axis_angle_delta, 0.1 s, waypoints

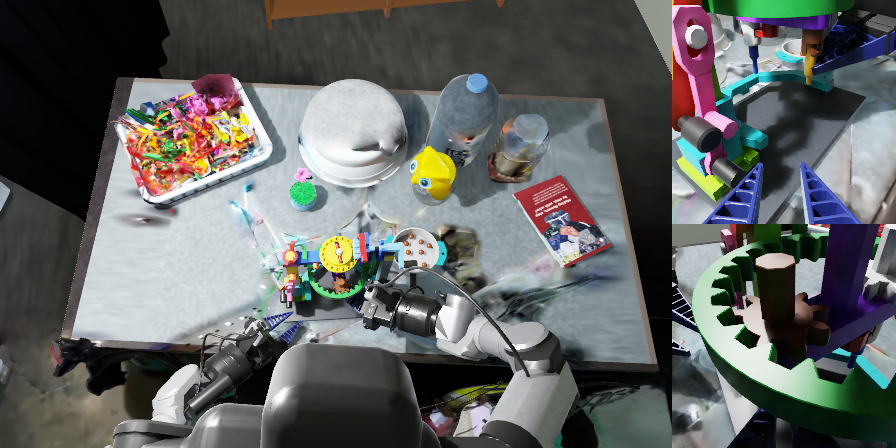R 397 -35 102, 31 88 -35, 95 -32 1, 12. L 335 81 77, 69 -69 -21, -71 -71 0, 29. Camera 39 -12 1326, 40 0 -91, 5 -100 2

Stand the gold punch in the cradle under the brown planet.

right position: 0.0 0.1 -0.3; rotation: 0.73 0.64 0.24 0.6; gripper: 0.0
left position: -0.1 0.0 0.0; gripper: 3.0
